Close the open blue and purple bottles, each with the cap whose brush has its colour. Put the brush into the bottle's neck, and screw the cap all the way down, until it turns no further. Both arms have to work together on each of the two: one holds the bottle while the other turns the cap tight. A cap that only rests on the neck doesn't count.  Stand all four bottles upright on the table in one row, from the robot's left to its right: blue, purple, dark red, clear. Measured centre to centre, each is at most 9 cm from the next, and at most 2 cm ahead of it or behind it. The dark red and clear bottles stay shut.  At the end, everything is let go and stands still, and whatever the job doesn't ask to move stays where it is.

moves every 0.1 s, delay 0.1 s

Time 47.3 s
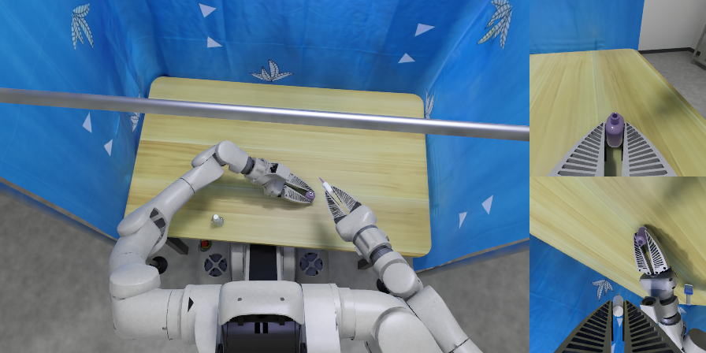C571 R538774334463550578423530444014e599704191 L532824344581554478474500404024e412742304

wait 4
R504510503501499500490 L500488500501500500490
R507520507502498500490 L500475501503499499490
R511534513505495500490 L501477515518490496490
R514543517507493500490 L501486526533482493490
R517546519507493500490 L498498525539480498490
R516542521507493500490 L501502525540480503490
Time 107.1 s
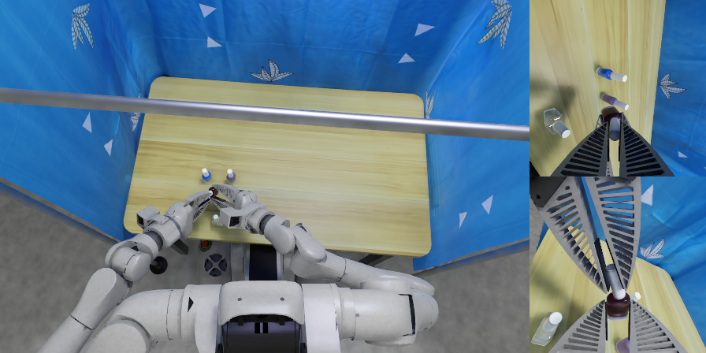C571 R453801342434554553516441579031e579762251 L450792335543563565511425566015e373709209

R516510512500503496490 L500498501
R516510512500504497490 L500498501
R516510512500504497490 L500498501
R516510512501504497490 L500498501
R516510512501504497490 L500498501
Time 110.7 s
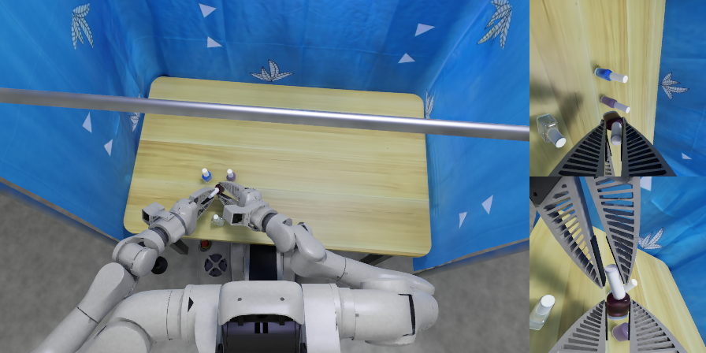C571 R458804345439556556516440579031e579762252 L452796338542563565513425565022e372713215

L507505507505509508500
L505502504503506505478
L503500501501502501478
L502500499500501500484
L502500499500501500484
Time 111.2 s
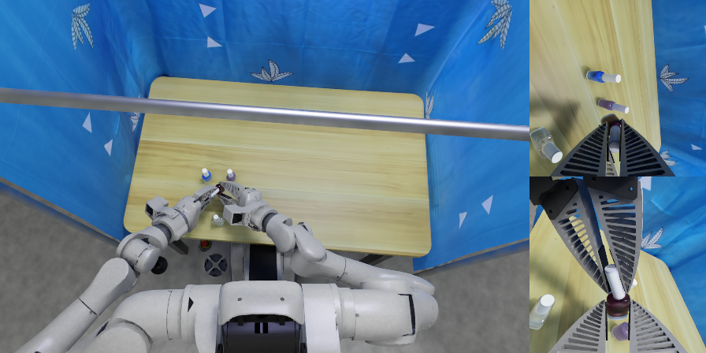C571 R458804345439556556516440579031e579762252 L454798341542563565526423558017e369713221

L502500499500501500484
L502500499
L502500499
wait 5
L501500499496501501490
L501501498492501503490
L501500499490501504490
L501499499489501505490
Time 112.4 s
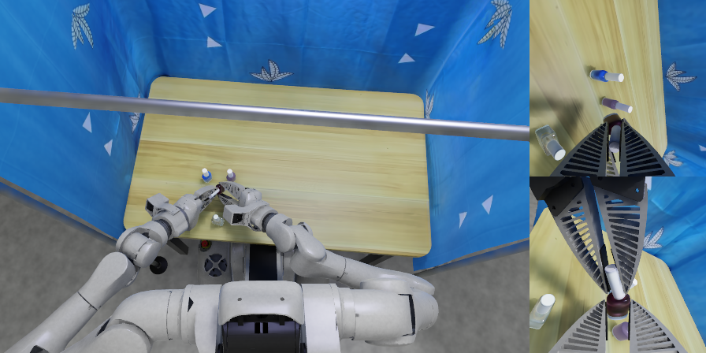C571 R458804345439557556516440579031e580762252 L454798340541569560529428563017e368712225

L501500499489502505490
L501500499490502504490
L500500499494501502490
hold
L501501497e499496504
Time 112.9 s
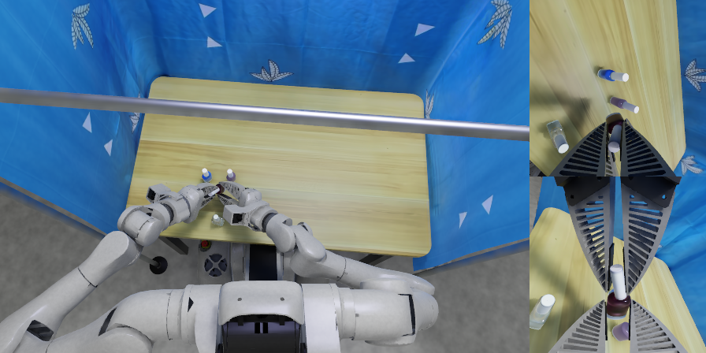C571 R458804345439556556516440579032e580762252 L454798341538578549534439571019e366711237

L501502497e499496504
L501502497
L501501498
L501501498
L501501497
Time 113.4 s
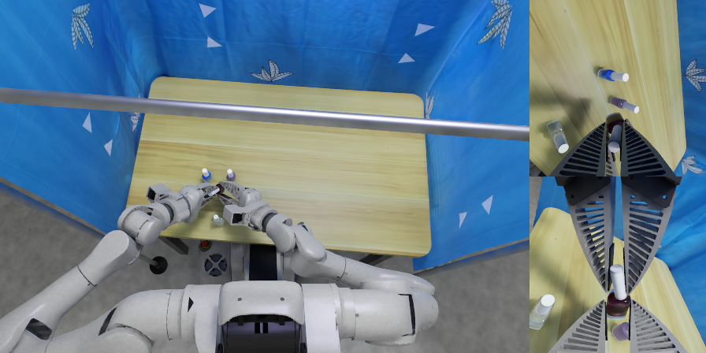C571 R458804345439556556516440579032e580762252 L454798341538579549535439571019e366710237

L501501498503499498490
L501501499507499497490
L501502498510499496490
L501502498511499495483
L500502497510498495484
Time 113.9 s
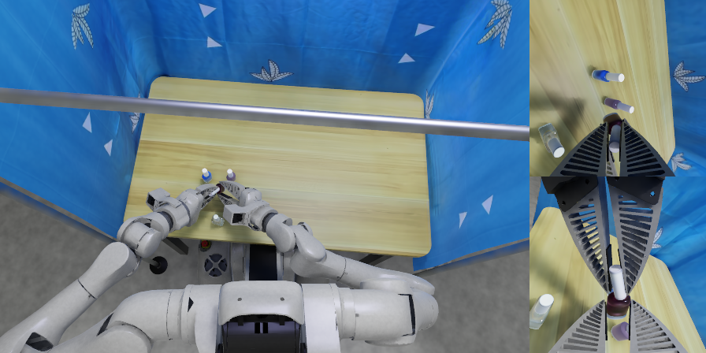C571 R458804346439556556516440578032e580762252 L454798341540571558531430565017e367711230

R500502498 L500502497509498495484
R500502498 L500502498505499497516
R499501498 L500503498501500499516
L500501499500501501514
hold
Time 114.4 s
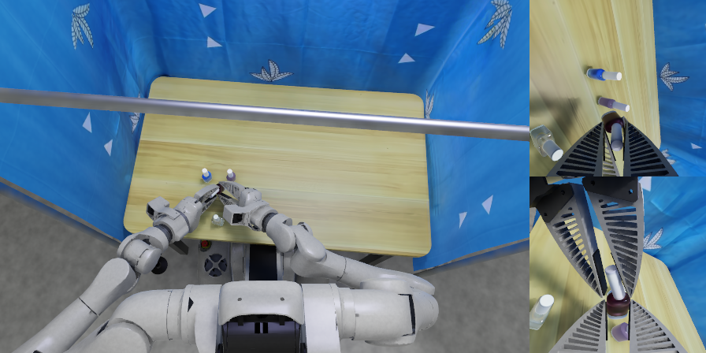C571 R458804345439556556516440578031e580762252 L455798340543563565525423558029e369712222

L499499501
hold
hold
hold
hold
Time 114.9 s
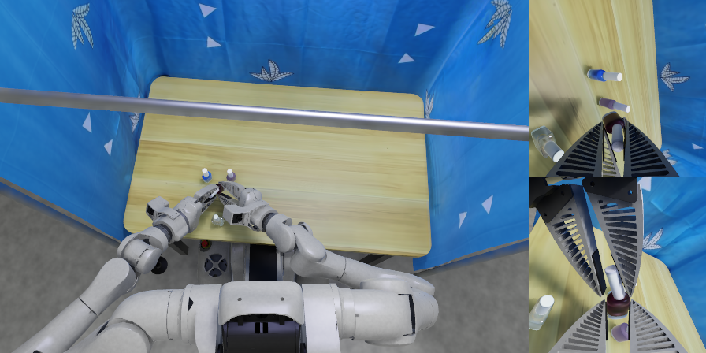C571 R458804345439556556516440578031e580762252 L454798340542563565526423558030e369712222

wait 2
L493491491
L487481481
L481477471506503505500
L475472468513507512500
R513506507495504504490 L474478479519509520500
R525511514491508508490 L474483492523510525500
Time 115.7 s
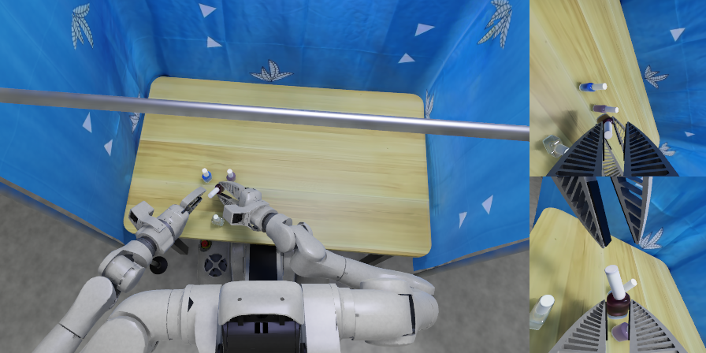C571 R458804345439556556516440578031e580762252 L446786334540558571538419545030e373700206

R542519521484516514490 L473481504523509526500e519496470
R551524523478522519490 L472480508521507527500e520503473
R545528517477522520490 L476481509516504521500
R534530511478521519490 L480482508511502513500
R519530506485515513490 L488490505506500506500
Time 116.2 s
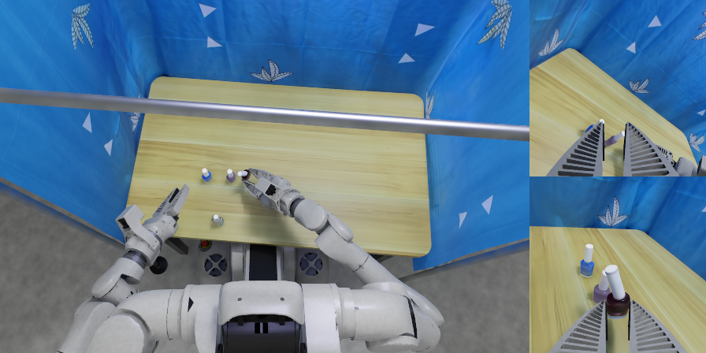C571 R480812359441557557555478580031e577762241 L433775335528544585579439506030e381696192

R508531501491509508490 L494497502e508506492
R502522500496504504490 L497500501e508508492
R502514501 L498499501
R501506501500501500516 L499498502
R501503500500500500516 L500498501
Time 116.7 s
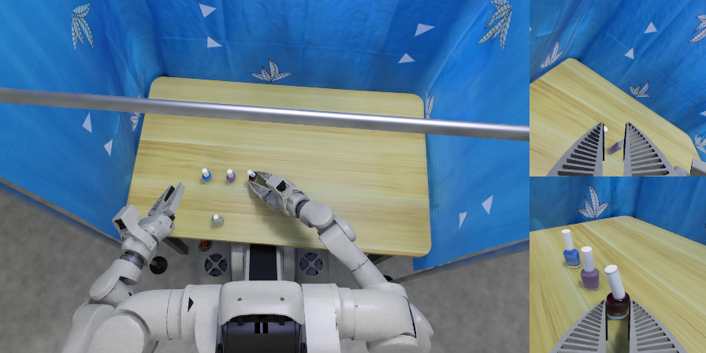C571 R484822360441558557566493575031e571764237 L430774336526543587581441504030e384697190

R500502499500500500515
hold
hold
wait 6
R508492492
R515484485
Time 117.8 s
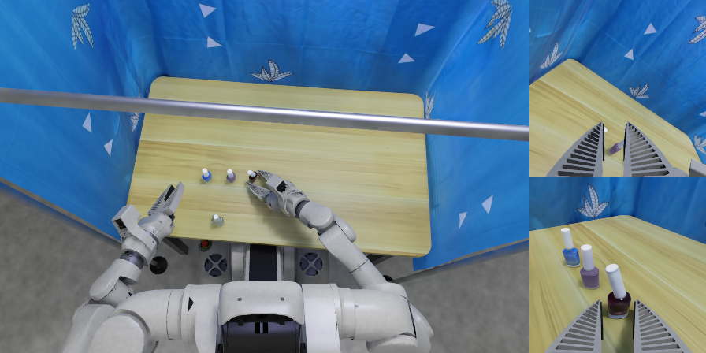C571 R484822360441558557566494575045e572763235 L430774336526542587581441504030e384697190

R519477468499496500500
R518473453498492500500
R496481443498487500500
R474492438497483501500
R461497445497482501500
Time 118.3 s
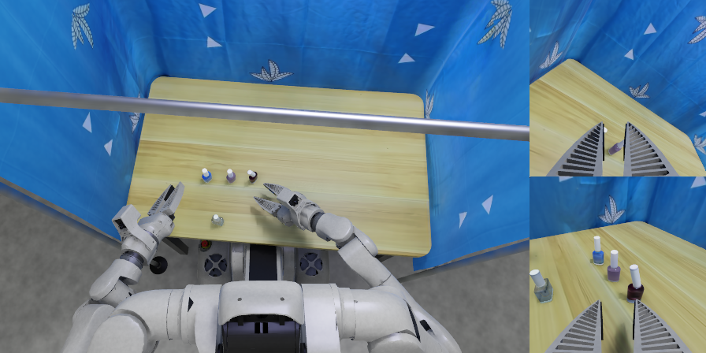C571 R488812342434558548556495583045e583757227 L430774336526542587581441504030e384697190

R456500451497483501500
R455506467499484500500
R454512477500485500500
R468512497501492499500
R480508511501497499500
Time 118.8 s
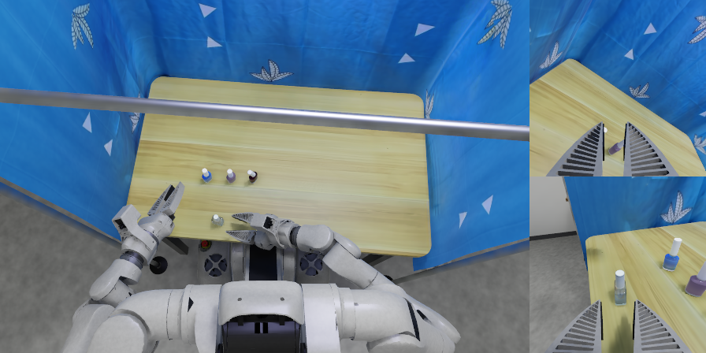C571 R465816318423559525531501595045e584757232 L430774336526542587581441504030e384697190

R491504511
R499501508
R501500503
hold
hold
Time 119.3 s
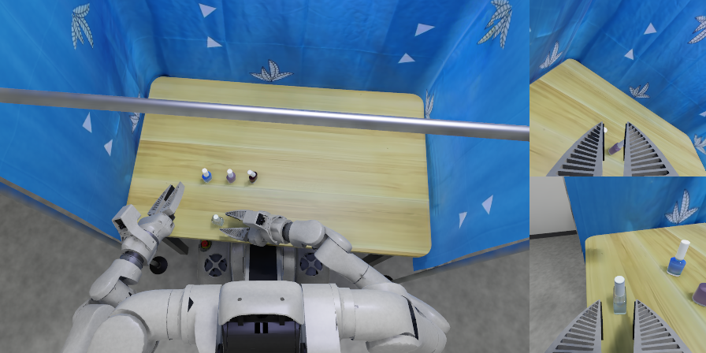C571 R461817321423559524529500596045e581760236 L430774336526542587581441504030e384697190

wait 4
R494506503
R488511505
R484513508
R482512511
R487508509
R491504507
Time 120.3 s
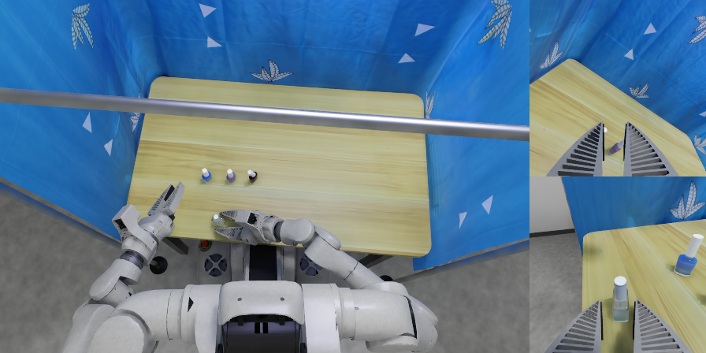C571 R455823323423559523529500596045e576763239 L430774336526542587581441504030e384697190

R496501504501501501460
R499500503501500501460
R500500501501500500475
R500500500500500500477
R500500500500500500477
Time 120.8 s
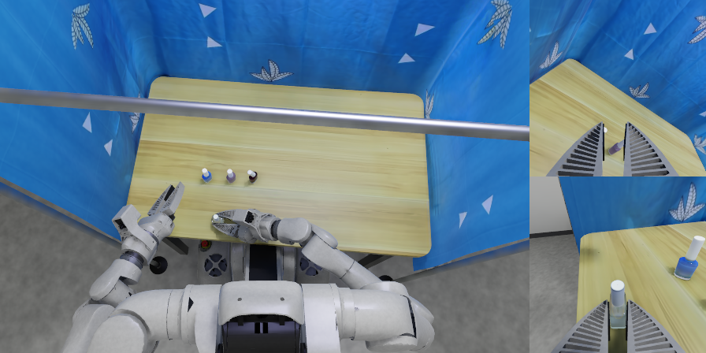C571 R453824324423559524529499596024e574764240 L430774336526542587581441504030e384697190

R500500500500500500477
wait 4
R500487500
R501473500
R505451504500502500490
R509438508500503500490
R519438515500504501490
R528442522500506501490
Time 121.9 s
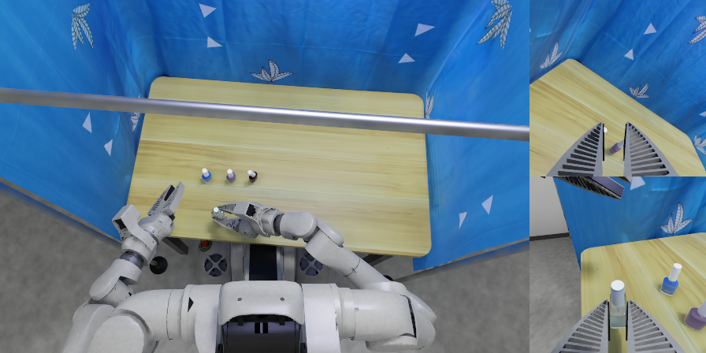C571 R457804327424559526532499595024e575764242 L430774336526542587581441504030e384697190

R538457528500507500490
R543467533500507501490
R548486537500507500490
R550500536500507500490
R549519534499507500490
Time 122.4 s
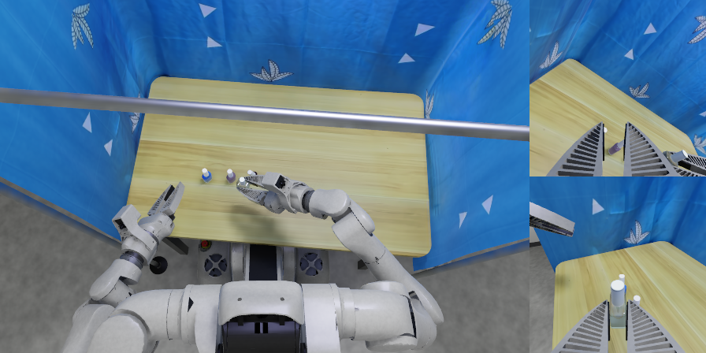C571 R478787345428558537544498590024e577763247 L430774336526542587581441504030e384697190

R546531531499507501490
R538545525499506501490
R530554519499505500490
R522555513499504500490
R513551508499503500490
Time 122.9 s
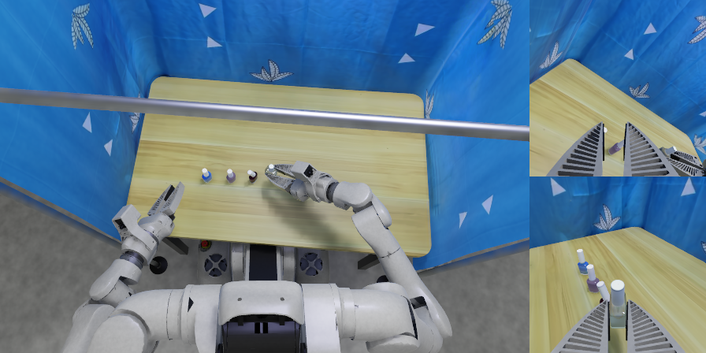C571 R498806360432558544554499584024e580761242 L430774336526542587581441504030e384697190

R506542503
R503533501500502500490
R501521501
R500514499
R500507500500500500516
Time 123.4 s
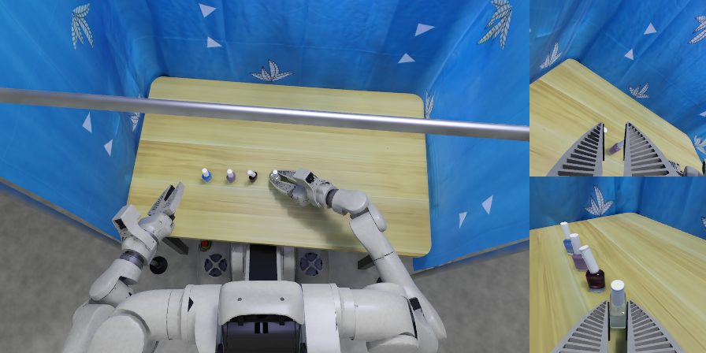C571 R500822361433558546556499583024e577762240 L430774336526542587581441504030e384697190

R500503500500500500516
R500501500500500500515
hold
hold
hold
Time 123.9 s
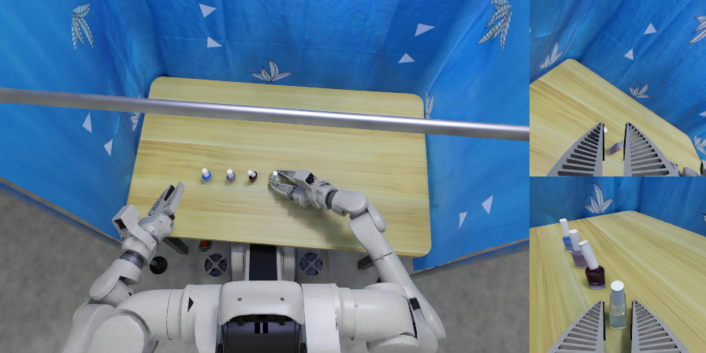C571 R500824361433558546556500583038e577762239 L430774336526542587581441504030e384697190

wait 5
R509492493
R518484487
R532471478501508502500
R541464471502516504500
R542463465502521505500
R541463466502523506500
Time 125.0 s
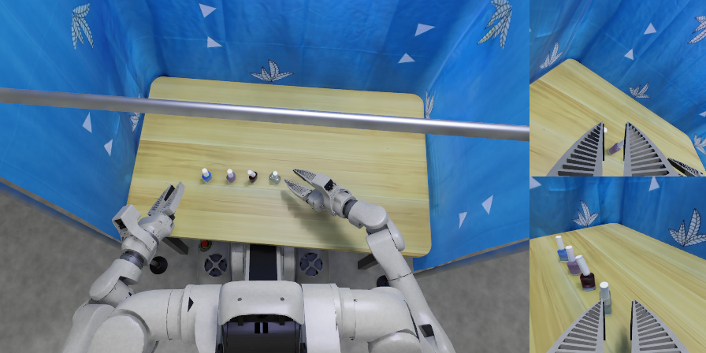C571 R516809357440554559568496573038e578756223 L430774336526542587581441504030e384697190

R541460469503524506500
R543458473504524505500
R543458474504521505500
R543459476503519504500
R532471482502513502500
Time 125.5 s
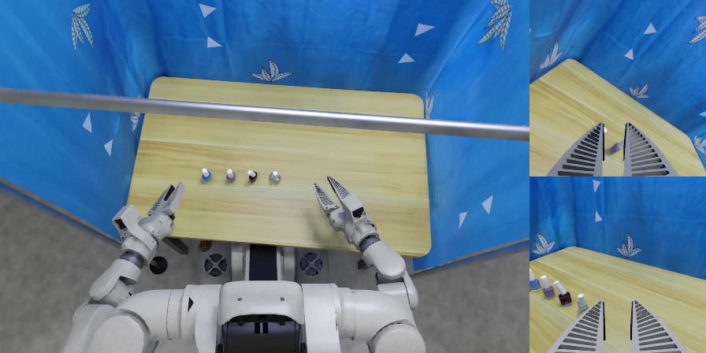C571 R538786345464544582591498541038e563741191 L430774336526542587581441504030e384697190

R520481488501507501500
R510492494500503501500
R503497497
hold
hold
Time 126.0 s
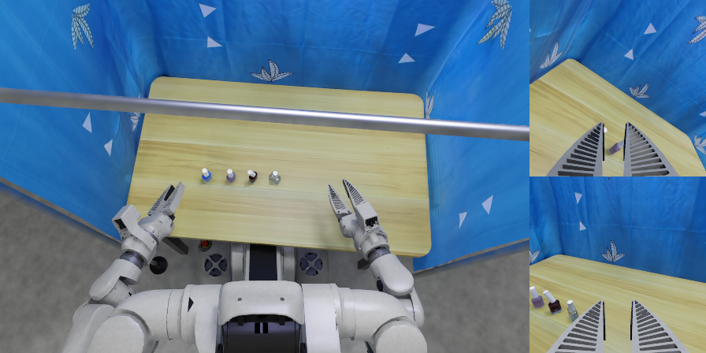C571 R546780341471542586595499532038e557733184 L430774336526542587581441504030e384697190

hold
hold
hold
hold
hold
hold
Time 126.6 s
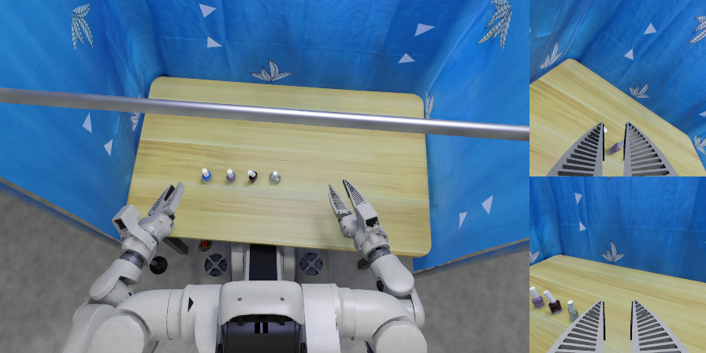C571 R546780341471542586595499532038e557733184 L430774336526542587581441504030e384697190

hold
hold
hold
hold
hold
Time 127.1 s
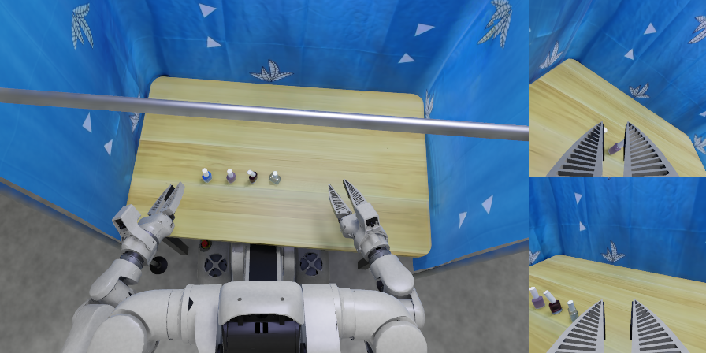C571 R546780341471542586595499532038e557733184 L430774336526542587581441504030e384697190

hold
hold
hold
hold
hold
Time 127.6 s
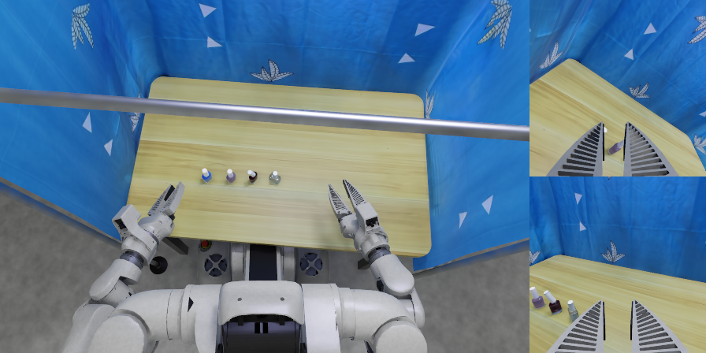C571 R546780341471542586595499532038e557733184 L430774336526542587581441504030e384697190

done
